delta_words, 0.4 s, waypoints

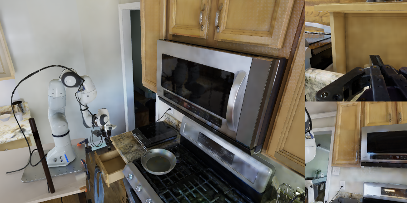R -363 1034 1337, 13 95 -28, -51 31 80, 3. Camera 1078, 0 41 91, 100 0 0

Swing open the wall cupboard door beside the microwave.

R right 83 up 141 near 1 tipaway 10 cw 2 tipright 15 open 26
